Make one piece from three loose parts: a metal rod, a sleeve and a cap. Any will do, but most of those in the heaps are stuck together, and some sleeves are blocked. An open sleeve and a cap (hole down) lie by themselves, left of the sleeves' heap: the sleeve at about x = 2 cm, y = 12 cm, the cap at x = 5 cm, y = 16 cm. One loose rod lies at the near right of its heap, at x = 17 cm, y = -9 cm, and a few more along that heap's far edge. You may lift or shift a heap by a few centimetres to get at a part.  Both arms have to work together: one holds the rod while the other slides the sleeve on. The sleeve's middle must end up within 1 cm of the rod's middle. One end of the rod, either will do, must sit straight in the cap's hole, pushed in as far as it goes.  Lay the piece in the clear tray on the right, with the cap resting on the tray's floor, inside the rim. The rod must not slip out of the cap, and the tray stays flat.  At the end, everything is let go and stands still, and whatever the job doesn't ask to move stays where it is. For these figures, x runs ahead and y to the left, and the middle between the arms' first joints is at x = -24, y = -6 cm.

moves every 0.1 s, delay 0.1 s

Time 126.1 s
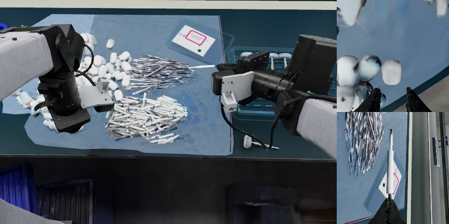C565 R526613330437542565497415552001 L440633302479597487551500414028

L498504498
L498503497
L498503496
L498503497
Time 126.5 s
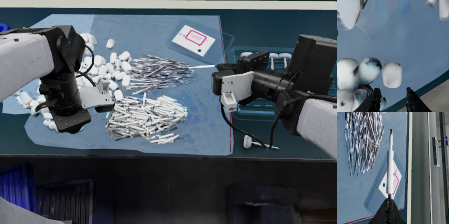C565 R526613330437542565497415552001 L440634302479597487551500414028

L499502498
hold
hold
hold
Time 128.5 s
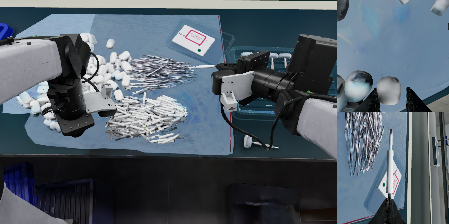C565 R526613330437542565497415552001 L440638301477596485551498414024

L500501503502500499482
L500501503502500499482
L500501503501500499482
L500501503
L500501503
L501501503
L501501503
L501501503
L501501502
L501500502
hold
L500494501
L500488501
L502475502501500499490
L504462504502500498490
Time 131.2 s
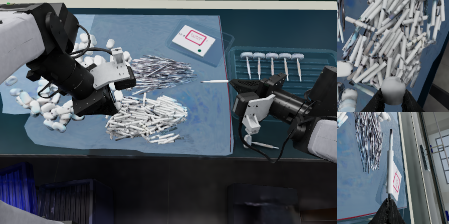C565 R534617322428525564510412546001 L469621308543590494530480407020

R497499489504492508500 L554468503504507460490
R496500492501494507500 L555469505504507459490
R496501494499496505500 L554470505504507459490
R496503495498497505500 L556469503504508459490
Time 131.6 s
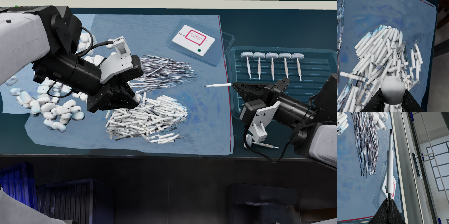C565 R534616320424518562512409540001 L481616310570571494516476404020

R497505495496497505500 L555470503503507460490
R497506496496498505500 L553470502503506460490
R498505497496498504500 L548476502502505465490
R498504498497499502500 L544480503501504470490
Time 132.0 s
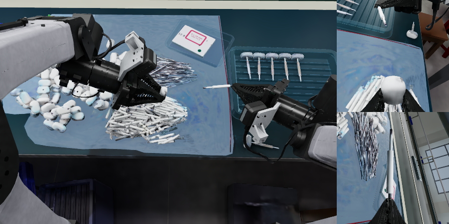C565 R534617319422516561513410541001 L496612311589545490500478403020

R499501498 L538486505500502478490
L533491506498501484490
L527493506497500489490
L522493506497500492490
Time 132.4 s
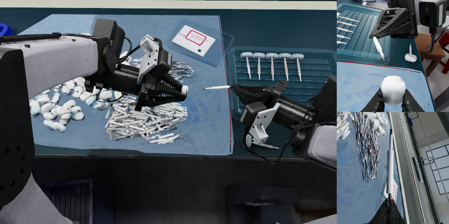C565 R533617319421516560514410542001 L507613313595530488494482402020

L516492503496500493490
L511491501496500494490
L507492499495501495490
R501498502 L506491497495502495490
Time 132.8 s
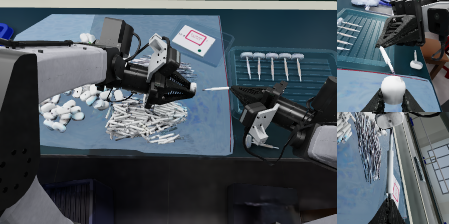C565 R533617318421516559515411544001 L511613315596528490495482402020

R501498502 L505491495495502496490
R501498502 L505491494496502496490
R501498502 L504490494496502496490
R501498502 L504491494496502496490
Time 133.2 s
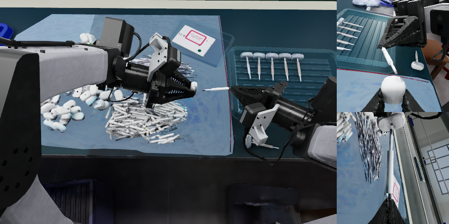C565 R533618318421516559514411543001 L512613315596527490495481402020

R501498502 L503492494497502496490
R501498502 L502493496498502497490
R501498501 L501495497
R501498501 L500497498
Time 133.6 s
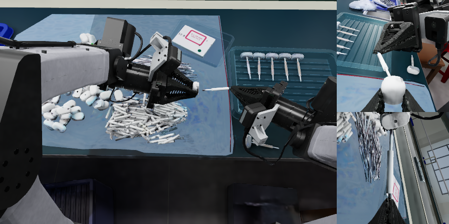C565 R533618318421516559514411543001 L512612314596524488493479402020

R501498502
R500498502
R500498501
hold
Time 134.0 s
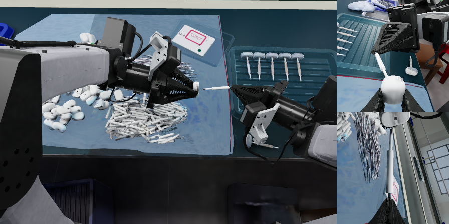C565 R533617319421516559514411543001 L513611314597523487492478403020

hold
L500498502
L500498502
L500498502
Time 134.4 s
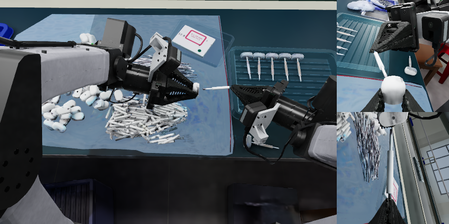C565 R533617319421516560514410542001 L512611313597523487492478403020

L500498503
L500498503
L500499502
hold
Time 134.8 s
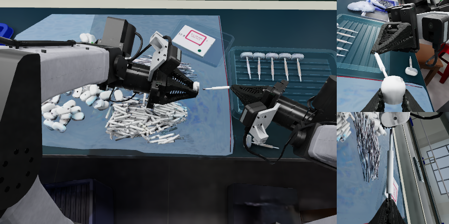C565 R533617319421516560514410542001 L513611314597523487492479403020

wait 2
R498501500 L500503500
R495501499499499501500 L500505500
R496501499 L500506501
R497501499 L500508500
R497501499 L500508500
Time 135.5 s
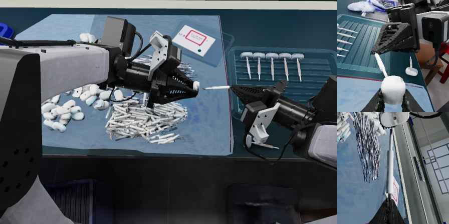C565 R533617319421516560515411543001 L513611314597523487492479403020

R497501499 L500508500
R497501499 L500508500
R497501499 L500508500
R497501499 L500508500
R497502499 L500508500
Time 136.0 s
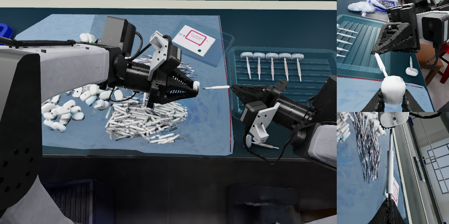C565 R533617319421516560515411543001 L513611314597523487492479402020

R498502499 L500508499
R499502499 L500506498
R500502500 L499504498
R500502500 L499503498
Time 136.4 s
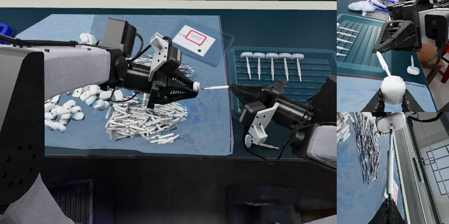C565 R533617319421515559514410542001 L513612314597523487492480402020

R500502500 L500502499
R500502500 L500502499
R500502500
R500502500
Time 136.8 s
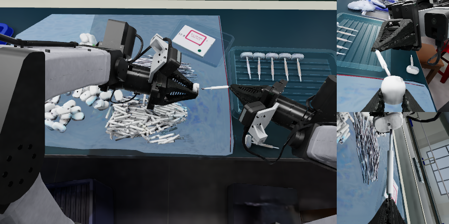C565 R533617319421515559514411542001 L513613314597523487492479403020

R500502500
R500502500
R500502500
R500502500
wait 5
L500501501
hold
hold
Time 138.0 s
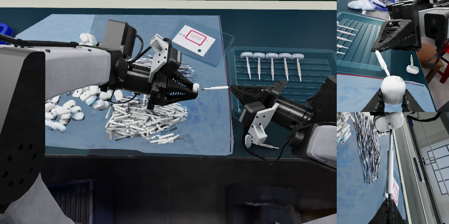C565 R533617319421516559514411543001 L513613314596523487492478403020

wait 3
L500498501
L500498502
L500497502
L500498502
L500498502
L500497503
L500497502
L500497503
L500498502
L500498502
hold
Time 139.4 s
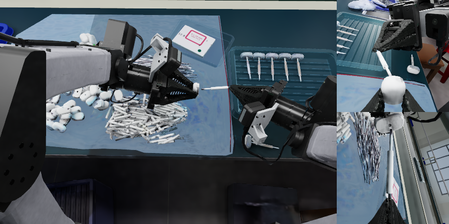C565 R533617319421516559514411543001 L513613314596523487492479403020

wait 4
R499500500
R498500499500499500500
R497500499
R496500499500498500500
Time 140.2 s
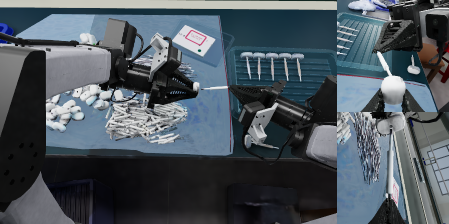C565 R532617319421516559514411543001 L513613314596523487492479402020

R496500499
R496500499
R498500499
hold
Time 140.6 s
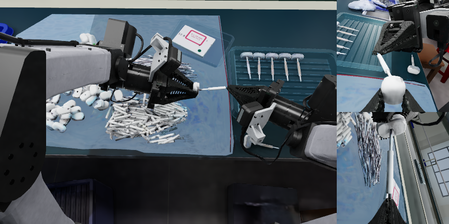C565 R531617319420516558514411543001 L513613314596523487492479402020

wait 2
L500499499
hold
L501498498
L501498497
L501498497
L501498497
L500498497
L500498497
L500498497
L500498497
L500498497
L500498498
L501497499
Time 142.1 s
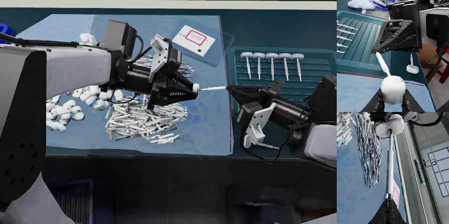C565 R531617319420516558514411543001 L513613314596523487492478403020

L501497499
L501497500
L501498500
L501498500
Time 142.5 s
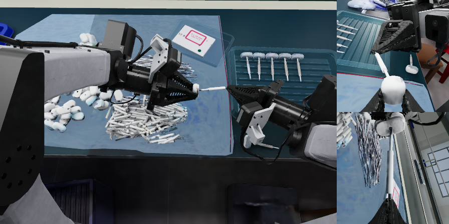C565 R531617319420516558514411543001 L513613313596523487493477403020

hold
L500499500
L498499500
L499499501
L500499502
L501499503
L502499503
L502499503
L502499503
L501499503
L501499503
L501499503
L501499503
L501499503
L501499503
L499499502
L497499501
L497500502
L498501501
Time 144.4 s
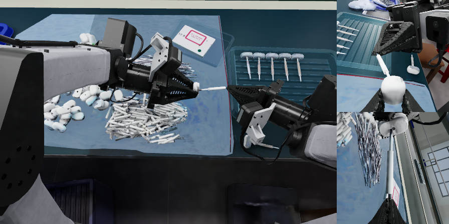C565 R531617319420516558514411543001 L513612314596524488493480402020

L499502501
L500503500
L500504499496500500490
L499504499496500500490
L499504499497500500490
L499504499497500500490
L499504499497500500490
L499504499497500500490
L499504499497500500490
L499504499497500500490
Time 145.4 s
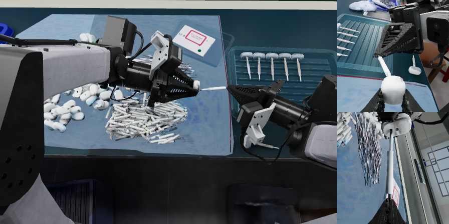C565 R531617319420516558514411543001 L513612315596524488493481402020

L499504499
L499503499
L499503499
L499503499
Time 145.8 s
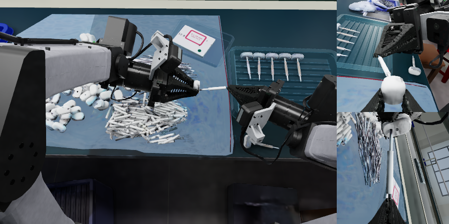C565 R531617319420516558513411543001 L513612315597523487492480402020

L499502499
L497502499
L496502498
L495503497
L494504497
L495505497
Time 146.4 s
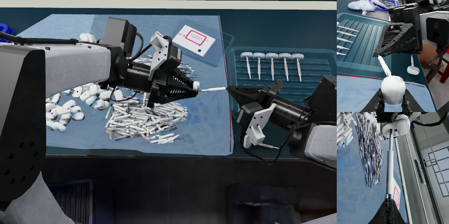C565 R531617318420516558514411544001 L513612314596523487492479403020

L497506497
R501500502 L499505498
R501501502 L500505498
R501501502 L500505499
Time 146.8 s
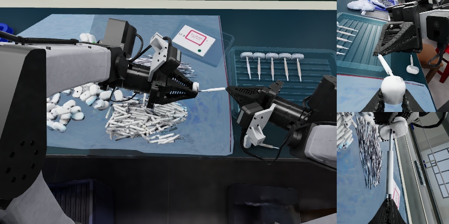C565 R531617318419515557514411543001 L512613314596523487492478403020

R501501502 L499504499
R501501502 L498505499
R501501502 L498504499
R501501502 L499504499
R501500502 L499504499
R501500502 L499504499
R501500502 L499504499
L498503498
L499503499
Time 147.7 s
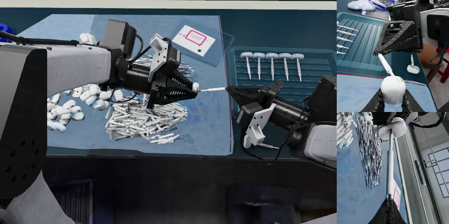C565 R531617318419515557514411544001 L512613314597523487492479403020

L499502499
R502500501
R502500501
R502500501
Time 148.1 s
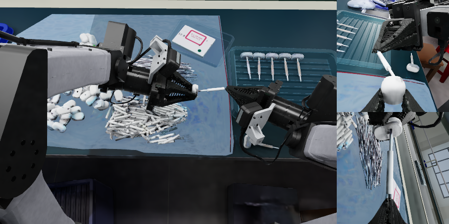C565 R530617318419516557514411544001 L512614314596523487492478403020

R502500501
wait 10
L499498500
L498497500
L499495499
L500494499
L502494499
L503494500
L502494500
L501494501
L501494501
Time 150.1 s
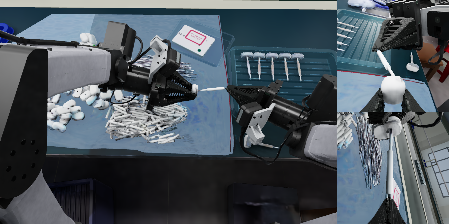C565 R531617318420516557514411544001 L512614314596524487493478403020

L501494500
L501494501
L501494501
L501494501
L501494501
L501495501
L501497501
L501498501
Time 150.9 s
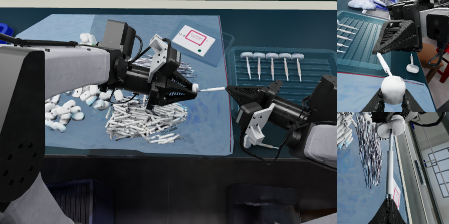C565 R531617318420516557514411544001 L512613314596523487493478403020

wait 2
L501499500
L501498499
L501498498
L501497497
L501498497
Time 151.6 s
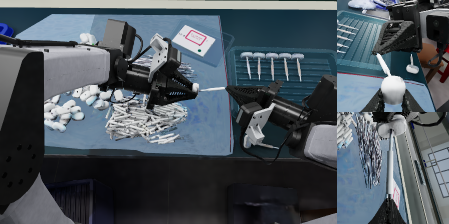C565 R531617318420516557513411543001 L512613314596524488493478403020

L501499497
L501499497
L501499497
L501499497
L501499497
L501499497
L501499497
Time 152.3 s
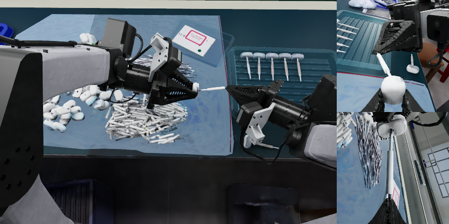C565 R531617318420516557513411543001 L512612314596525488493478403020

L501499496
L501499496
L501499496
L500499497
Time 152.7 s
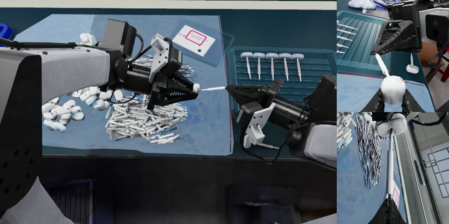C565 R531617318420516557513411543001 L513612313596525488493479402020

L500499497
L500499497
L500499497
L500500497
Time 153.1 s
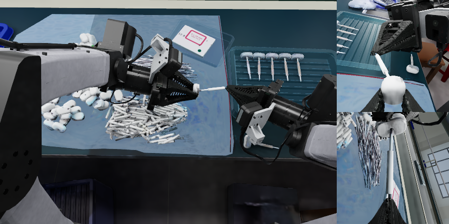C565 R531617318419515557513411543001 L513612313596524488493479402020

L500500497
L501500498
L500500498
hold
L501500499499497502490
L501500499500495504490
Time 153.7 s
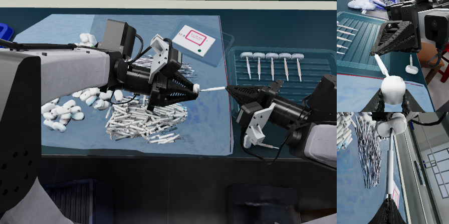C565 R531617318419515557513411543001 L513612313596524488493479402020

L501500500500492508490
R501502501 L502502504501489511490
R501502502 L501504507501487513490
R501502502 L500505510501485514490
